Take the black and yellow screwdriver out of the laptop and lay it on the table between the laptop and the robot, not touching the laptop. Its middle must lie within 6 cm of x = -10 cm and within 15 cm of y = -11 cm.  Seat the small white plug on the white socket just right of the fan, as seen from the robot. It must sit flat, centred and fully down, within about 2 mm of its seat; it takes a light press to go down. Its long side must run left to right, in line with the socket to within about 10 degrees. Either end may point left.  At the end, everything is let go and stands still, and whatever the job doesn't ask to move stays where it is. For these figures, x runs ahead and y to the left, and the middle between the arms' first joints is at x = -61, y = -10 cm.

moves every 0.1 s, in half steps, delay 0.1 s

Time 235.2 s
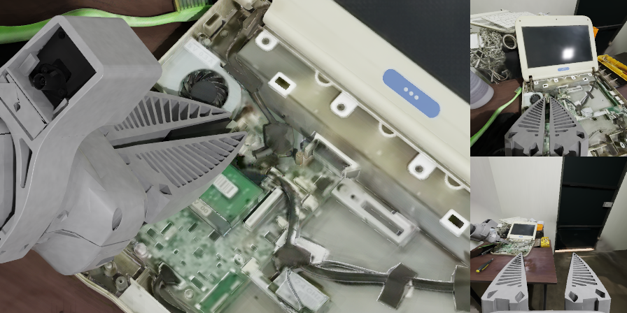C568 R513648217557534575580497440118e398610099 L498694333556571542560500420008e431564250

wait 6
L502500498
L502496498
L502490498
L502486498
L504488497
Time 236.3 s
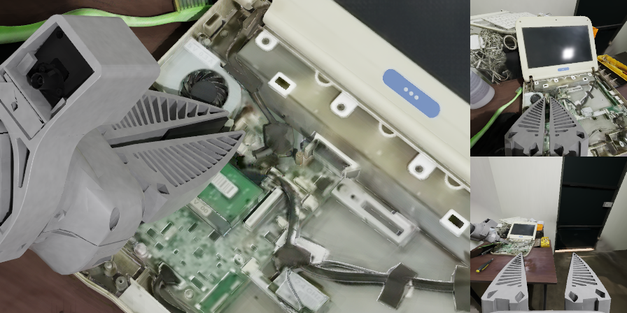C568 R513648217557534575580497440118e398610099 L498693333556572542560500420008e431563250

L504492497
L504496497
L503498495
L503500495
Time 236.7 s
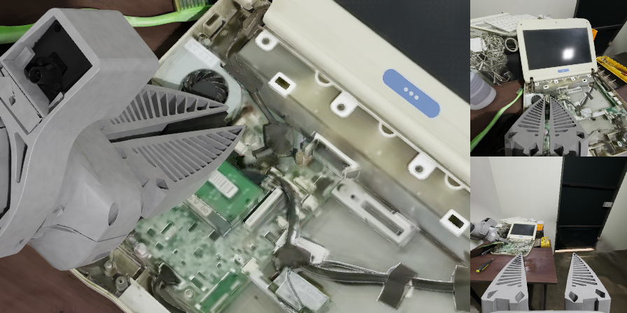C568 R513648217557534575580497440118e398610099 L498692333556571542560500420008e431562250

L503500495
L503500495
hold
hold
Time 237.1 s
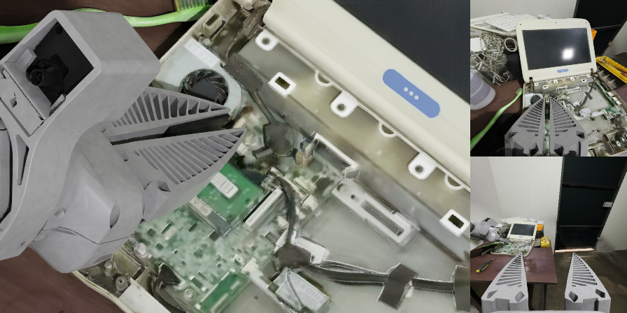C568 R513648217557534575580497440118e398610099 L498692332556571542560500420008e431562249

hold
L502500500500506500528
L502498500500510500528
L499498506500512500514
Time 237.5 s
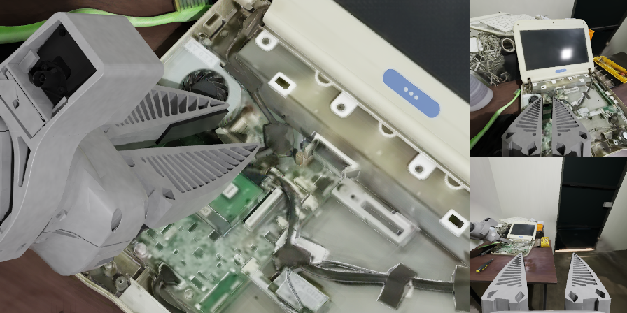C568 R513648217557534575580497440118e398610099 L499692332558571540557500418028e431562250

L499500504500512500500
L499502504500512500500
L501502504500514500500
L499500506502512500500e502518500
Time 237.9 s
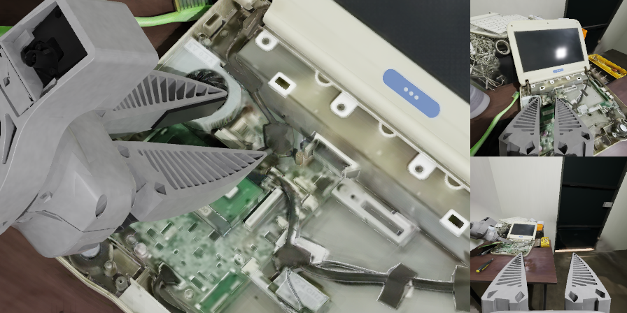C568 R513648217557534575580497440118e398610099 L499692332561572534550499413036e430563252

L499500504502512500500e503520495
L504502497500514500500
L502500502500512500500
L500502502500512500500
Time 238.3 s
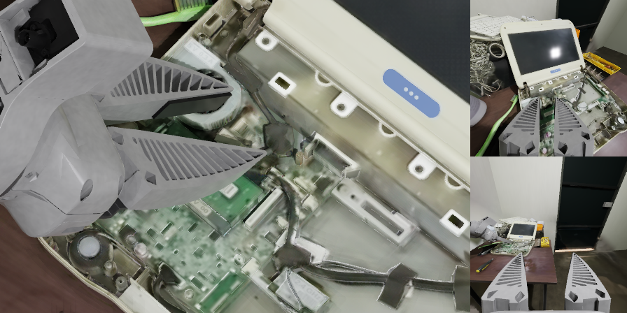C568 R513648217557534575580497440118e398610099 L500691332564571529542499409036e430566253

L500502502500512500500
L499502504502512500500e500522502
L499500504502514500500e502526500
L504502497500508500500
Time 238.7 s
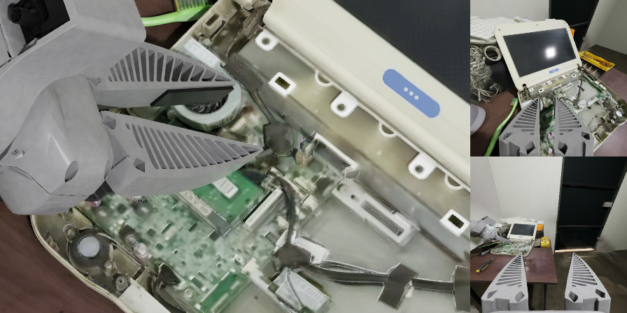C568 R513648217557534575580497440118e398610099 L500691333566571523533500406036e429568254

hold
hold
L498502502
L498502502
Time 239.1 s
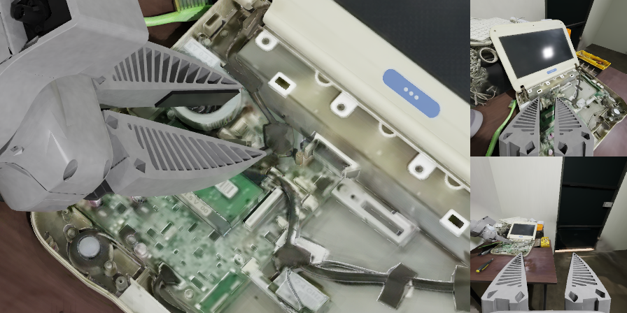C568 R513648217557534575580497440118e398610099 L500691332567571522531500405036e430570254

hold
hold
hold
hold
hold
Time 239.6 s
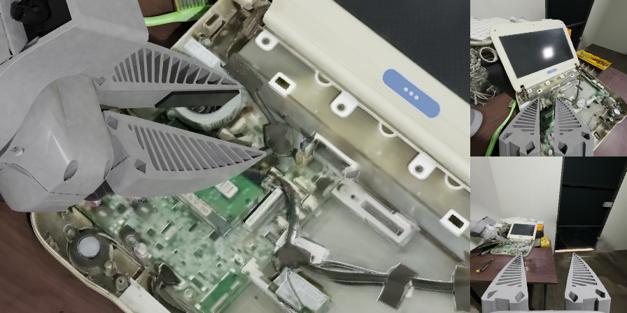C568 R513648217557534575580497440118e398610099 L500691332567571522531500405036e430570254

hold
hold
hold
hold
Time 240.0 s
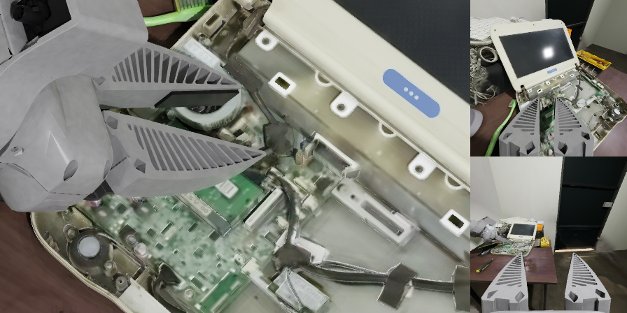C568 R513648217557534575580497440118e398610099 L500691332567571522531500405036e430570254

hold
hold
hold
hold
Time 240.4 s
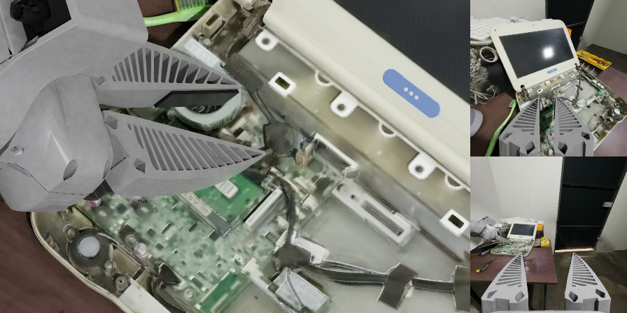C568 R513648217557534575580497440118e398610099 L500691332567571522531500405036e430570254

hold
hold
hold
hold
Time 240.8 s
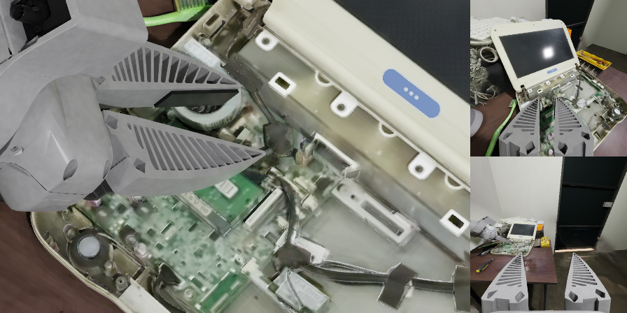C568 R513648217557534575580497440118e398610099 L500691332567571522531500405036e430570254

hold
hold
hold
hold
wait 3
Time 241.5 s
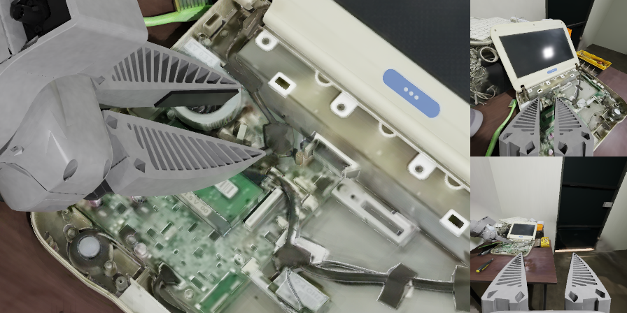C568 R513648217557534575580497440118e398610099 L500691332567571522531500405036e430570254

hold
hold
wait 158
L502502502500504500474
L504502501500508500474
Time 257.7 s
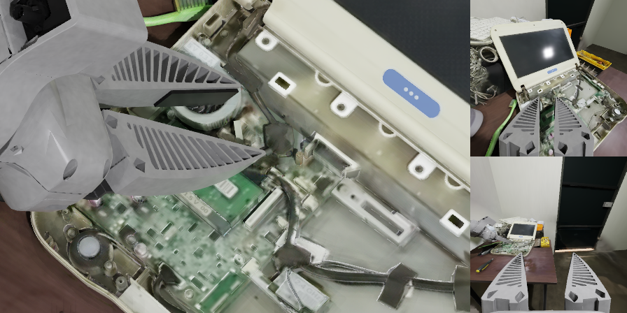C568 R513648217557534575580497440118e398610099 L500691333567571522531500405027e429570254

L504502501500510500491
L504504499500510498500
L502504500500510498500e498528500
L504502501502510498500e499532496
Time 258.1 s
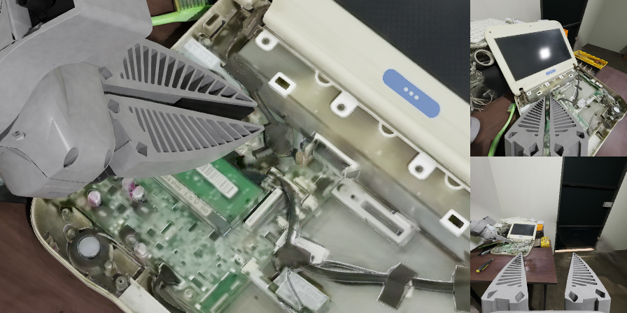C568 R513648217557534575580497440118e398610099 L501691334569571518525500403008e428573256

L511504494500510498500
L509502496500510498500
L502500502500506500500
L500504500500506500500
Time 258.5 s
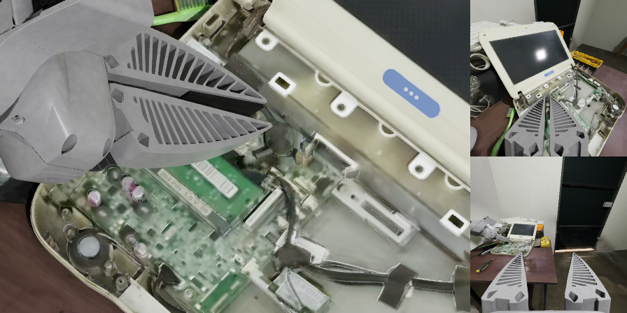C568 R513648217557534575580497440118e398610099 L503691334571570513519500402008e428578257

L502504500500508500500e498526498
L500504500500506500500e499526496
L506508491498506498500
L506504497500506498500
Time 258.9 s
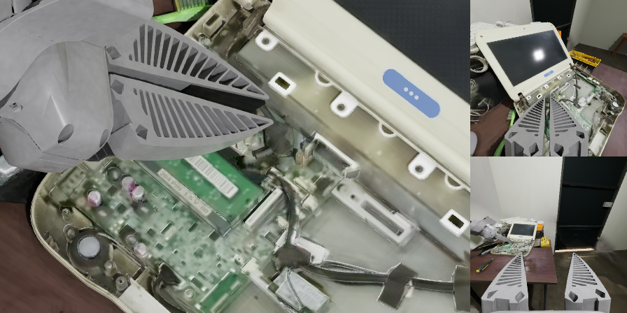C568 R513648217557534575580497440118e398610099 L503691334571569510515500401008e427581257

L500504502500506500500
L500504498
L498506498
L496508499e501518494
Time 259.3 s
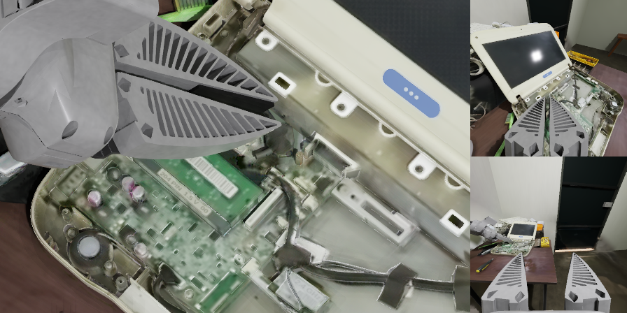C568 R513648217557534575580497440118e398610099 L504691334572569508512500401008e426583259

L496508499e500520492
L502512491
L501506496
hold
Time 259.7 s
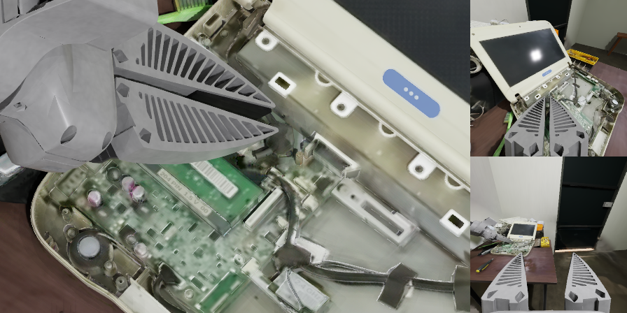C568 R513648217557534575580497440118e398610099 L504693334572569508511500401008e426586258

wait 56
L500502500
L500504500
L500506500
L500506500
L498506500
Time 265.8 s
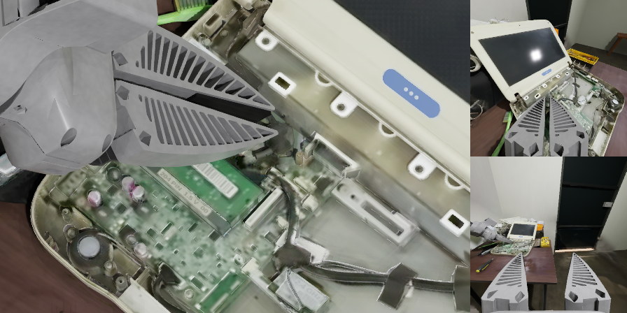C568 R513648217557534575580497440118e398610099 L504693333572569508511499401008e426586258

L498504502
L498502502
L498500502
L496500501
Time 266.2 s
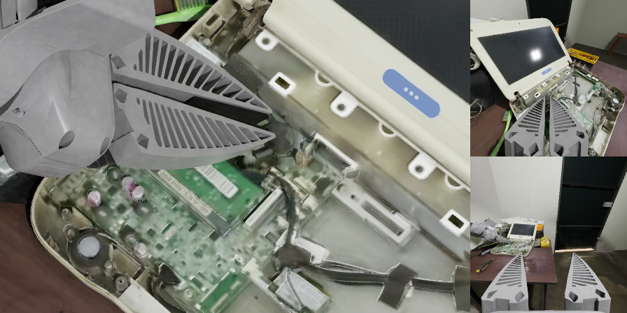C568 R513648217557534575580497440118e398610099 L503694333572569508511499401008e426587258

L496500501
hold
L500496500
L500496500
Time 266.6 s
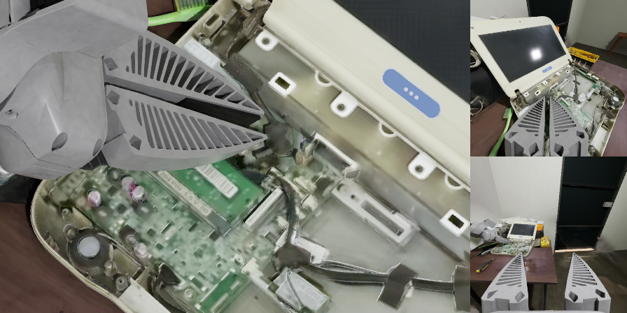C568 R513648217557534575580497440118e398610099 L502695333571570508512499401008e426587258

L502496502
L504496501
L504496499
L504496499
L504496501
L504498499
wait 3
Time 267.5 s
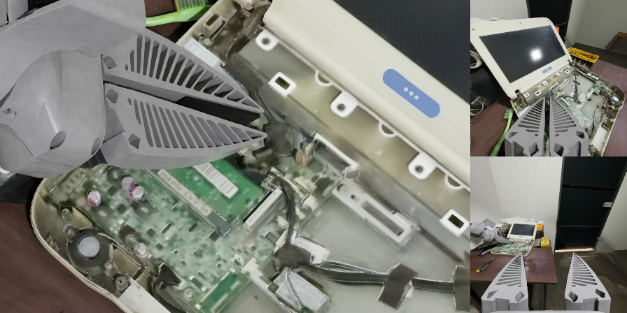C568 R513648217557534575580497440118e398610099 L502694334572569508511500401008e426587258

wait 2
L500500502
L498500502
L496500503
L494502503
L494502501
L494502501
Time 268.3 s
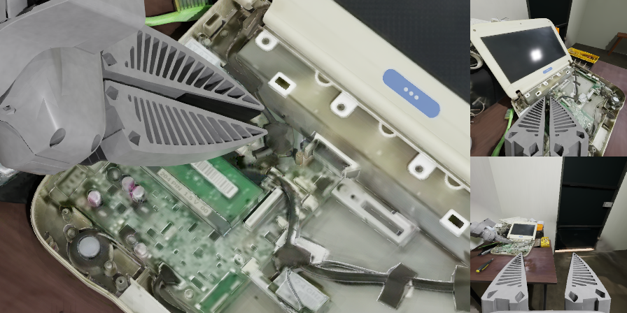C568 R513648217557534575580497440118e398610099 L502694334572569508511500401008e426587258

L494502501
L496502501
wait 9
L498500498
L497502496
L497500496
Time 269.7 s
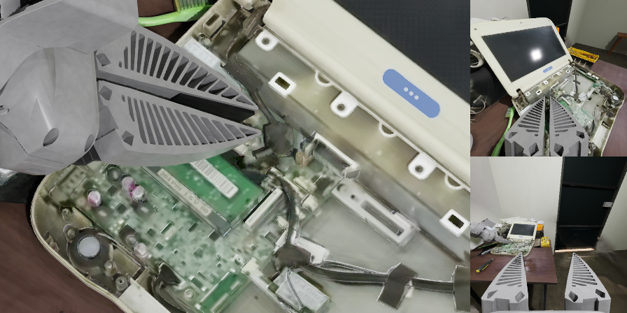C568 R513648217557534575580497440118e398610099 L501694334572569508511500401008e426587258

L497500496
hold
L499500496
hold
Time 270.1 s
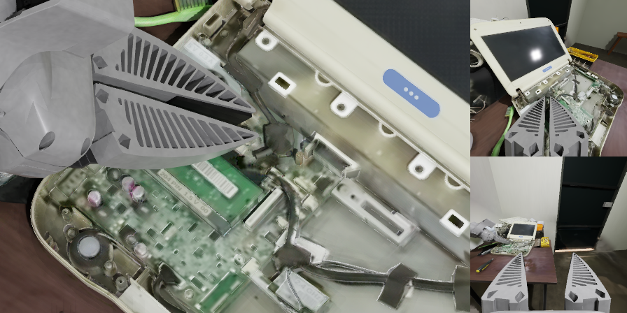C568 R513648217557534575580497440118e398610099 L501694334572569508511500401008e426586258

hold
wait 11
L500498500
hold
L500498500
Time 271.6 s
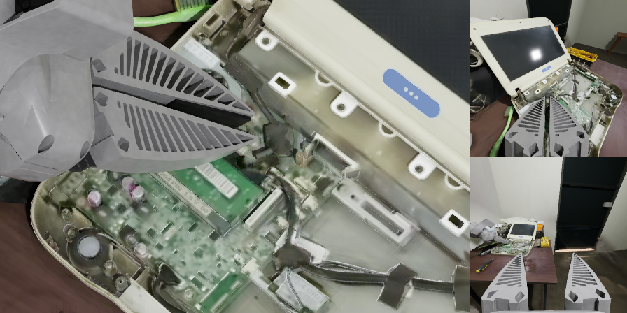C568 R513648217557534575580497440118e398610099 L501694333572569508511500401008e426586258

L500496500
L500496500
L500496500
L500496500
hold
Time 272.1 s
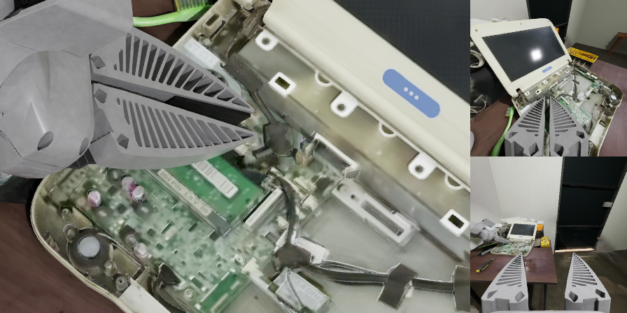C568 R513648217557534575580497440118e398610099 L501694333572569508511500401008e426585258

hold
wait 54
L500496500
L500492500
L501494496
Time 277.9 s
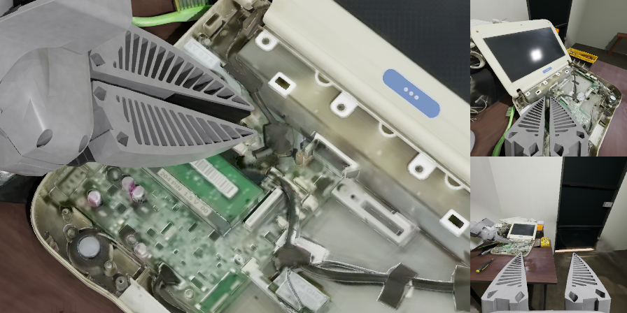C568 R513648217557534575580497440118e398610099 L501693333572569508512500401008e427585258

L501500494
L501500496
hold
L502500500
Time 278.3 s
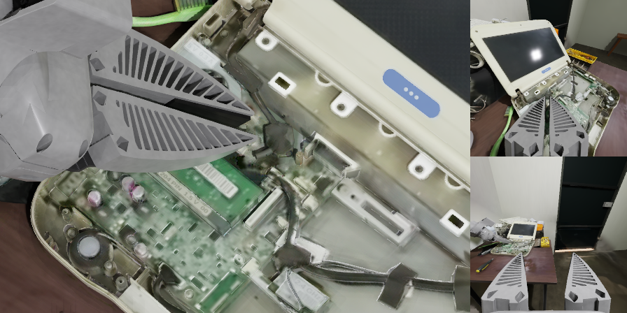C568 R513648217557534575580497440118e398610099 L501693332572569508512499401008e427584258

L500504500
L500504498
L500506498
L500506498
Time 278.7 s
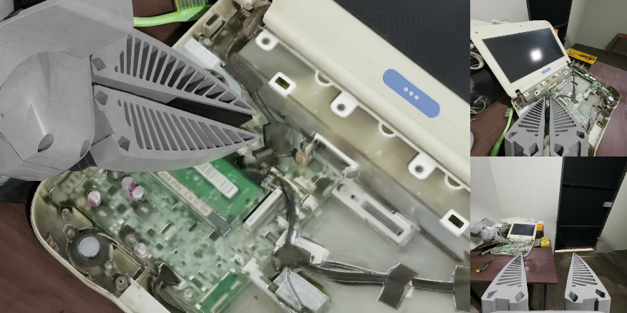C568 R513648217557534575580497440118e398610099 L501693332572569508512499401008e427584258

L500508498
L500508500
L498506500
L498504500
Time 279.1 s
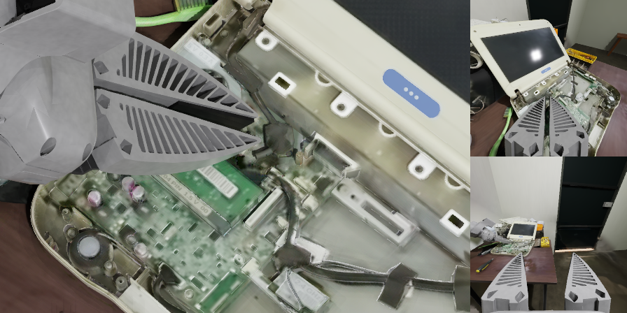C568 R513648217557534575580497440118e398610099 L501693332572569508512499401008e427584258

L498504500
L498504498
L498504498
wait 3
L498504500
L496504501
L496504501
L496504499
L496506499
L496506499
L496506499
L494506499
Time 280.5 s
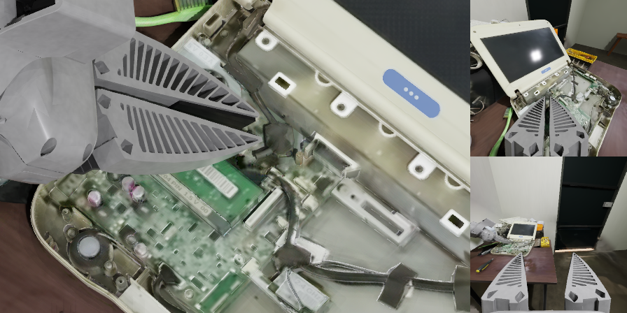C568 R513648217557534575580497440118e398610099 L501693333572568508511500401008e427585258

L494506499
L494506499
L496504499
L496504499
L496506499
L496506499
L494504499
L494504499
L494506499
L496506499
L496504499
L496500501
L498496500
L498492500
L498490500
L501490504
L501492504
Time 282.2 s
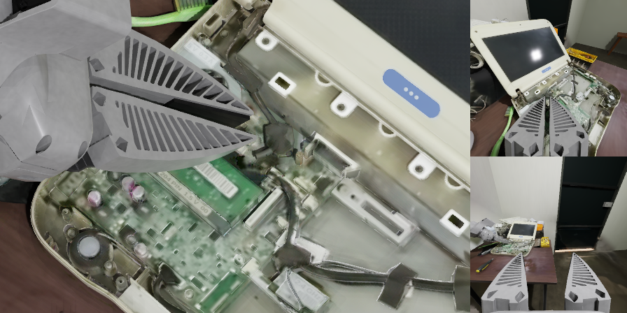C568 R513648217557534575580497440118e398610099 L500693333572569508511500401008e427584258

L501494506
L501494508
L501494508
L501498504
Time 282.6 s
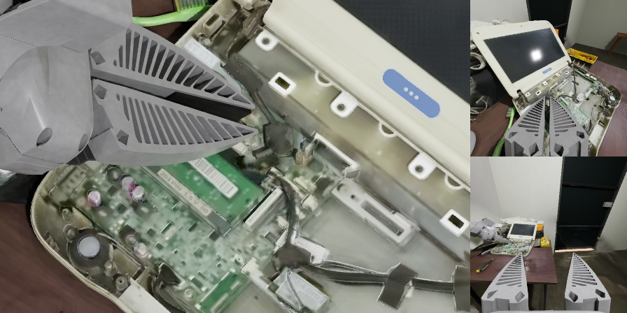C568 R513648217557534575580497440118e398610099 L501692334572569508511500401008e426584258

Le499510496
hold
hold
L502496502
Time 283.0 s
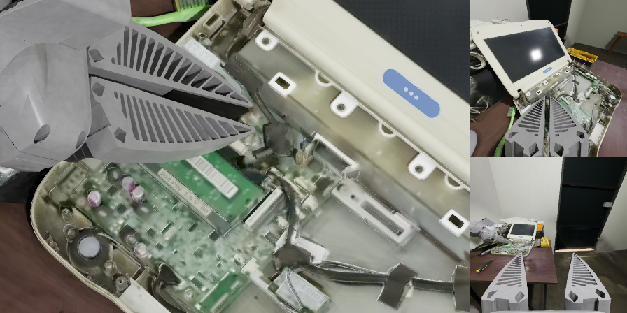C568 R513648217557534575580497440118e398610099 L500693334572569508511500401008e426585258

L502496502
L502496502
hold
hold
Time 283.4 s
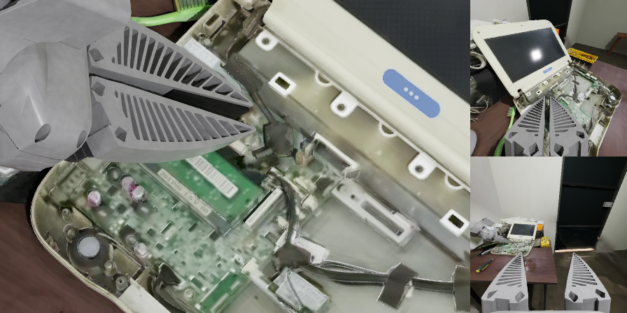C568 R513648217557534575580497440118e398610099 L500693334572569508511500401008e426585258

hold
hold
hold
hold
hold
